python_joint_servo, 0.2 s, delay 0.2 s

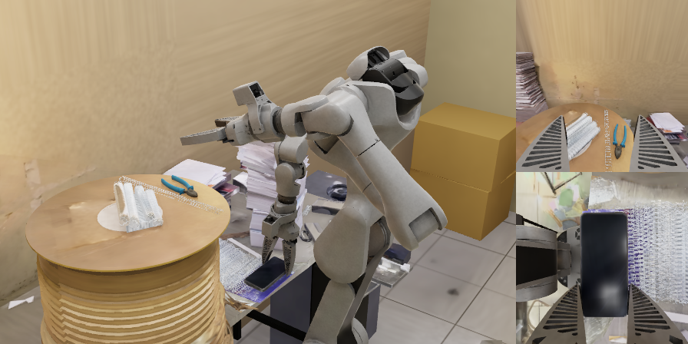R joints -22 -31 -109 -114 58 -67 -9, 305 -39 41, 8 8 -99, 100 1 8, 81. L joints 139 8 -138 -167 -140 63 2, 272 337 638, 95 1 -33, 2 -100 2, 119. Camera -740 1489 1255, 53 -73 -43, -81 -59 0
right.servo_j([-0.379, -0.549, -1.895, -1.989, 1.020, -1.174, -0.159])
right.gripper.move(0.081)
left.servo_j([2.430, 0.142, -2.404, -2.921, -2.438, 1.104, 0.039])
left.gripper.move(0.119)

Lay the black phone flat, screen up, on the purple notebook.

right.servo_j([-0.354, -0.498, -1.963, -1.926, 1.055, -1.104, -0.182])
right.gripper.move(0.076)
